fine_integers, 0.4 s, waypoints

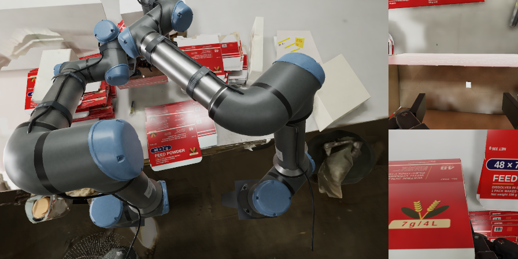R 575 77 216, -14 -1 -99, 8 -100 0, 3. L 576 189 141, 16 -14 -98, -7 99 -15, 87. Camera 6 -18 979, 32 -2 -95, -6 -100 0
57468,7677,21640,31306,1239,-2152,291,57642,18886,14126,-1274,29799,-2137,8717

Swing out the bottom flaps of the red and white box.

57462,7680,21660,31313,1240,-2132,1,58721,14756,7472,-1190,30106,-3564,8713
